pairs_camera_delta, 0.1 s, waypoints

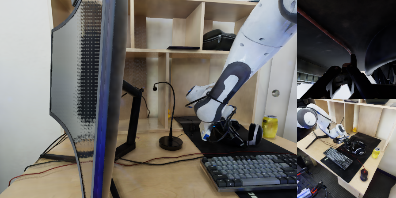R 437 206 647, 71 70 2, 26 -29 92, 44. Camera 343, 0 -99 -17

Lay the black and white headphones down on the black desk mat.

position x=+2 y=-3 z=+0 rotation rx=-0.2 ry=-0.5 rz=+0.5 grip=-1
